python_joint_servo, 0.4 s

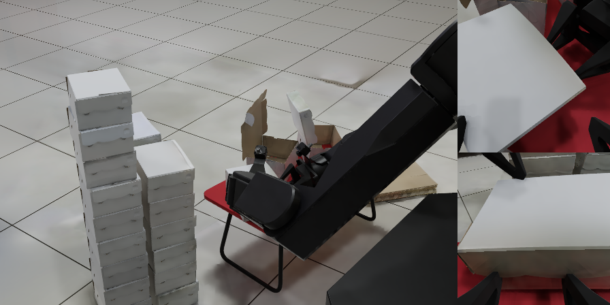R joints -32 14 63 -48 -26 24 -16, 471 22 40, 45 84 -31, 88 -47 -1, 49. L joints 32 -31 -52 66 31 -37 -13, 465 115 80, 34 -72 -61, -91 -42 0, 100. Camera -272 1057 871, 58 -65 -49, -75 -66 -1
right.servo_j([-0.564, 0.239, 1.105, -0.830, -0.459, 0.415, -0.274])
right.gripper.move(0.049)
left.servo_j([0.552, -0.546, -0.902, 1.144, 0.539, -0.651, -0.234])
left.gripper.move(0.100)

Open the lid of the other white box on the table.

right.servo_j([-0.557, 0.278, 1.079, -0.950, -0.488, 0.402, -0.218])
right.gripper.move(0.050)
left.servo_j([0.559, -0.537, -0.910, 1.144, 0.549, -0.658, -0.263])
